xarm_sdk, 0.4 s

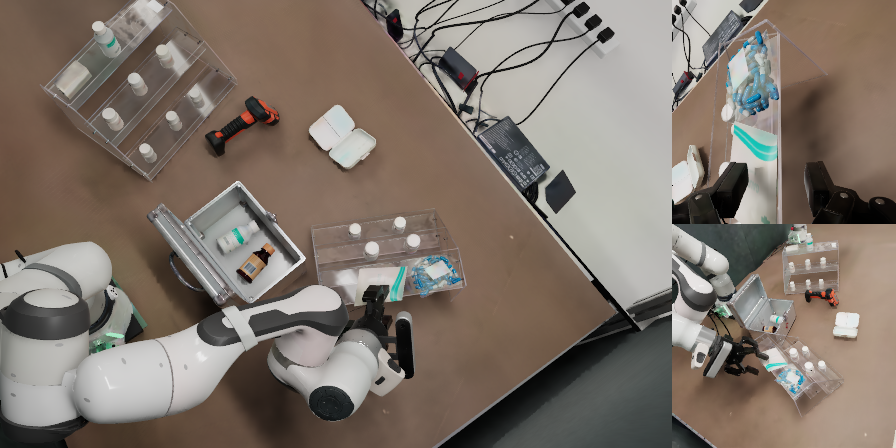R 523 -379 187, 59 29 -75, -38 -73 -58, 48. Camera 299 -515 1493, 18 25 -95, 82 -58 0
arm.set_servo_cartesian([522.9, -379.4, 187.0, -142.6, -18.4, -40.9])
arm.set_gripper_position(650)

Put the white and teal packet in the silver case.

arm.set_servo_cartesian([523.5, -375.2, 189.6, -141.9, -17.7, -40.2])
arm.set_gripper_position(648)
